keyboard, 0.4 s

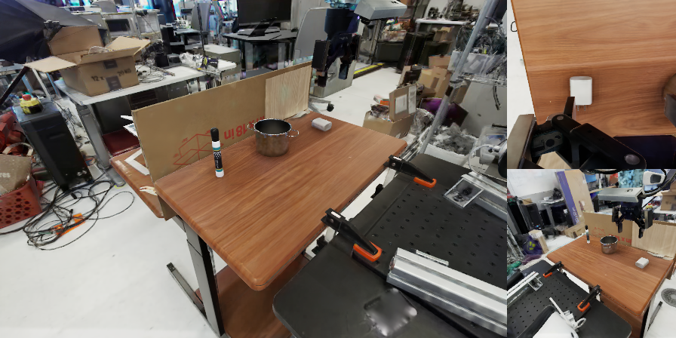R 199 191 646, 0 100 0, -76 0 -65, 87. Camera 347, -1 58 82, 100 2 0

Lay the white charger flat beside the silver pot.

> a1 x1
